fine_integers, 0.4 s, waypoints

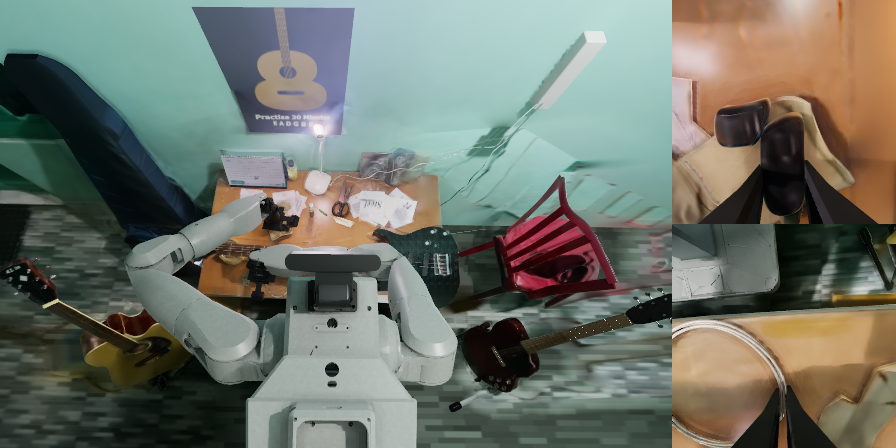R 278 261 13, -13 1 -99, 9 100 -1, 5. L 506 221 28, -3 -15 -99, -98 19 0, 30. Camera -29 4 1445, 36 -1 -93, 1 -100 2
27794,26092,1347,-1419,-30040,8,512,50602,22074,2800,19264,-23260,1493,2969

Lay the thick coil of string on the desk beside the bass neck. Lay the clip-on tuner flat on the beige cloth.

27734,26169,1370,-1415,-30014,9,2218,50602,22074,2800,19276,-23248,1508,4646
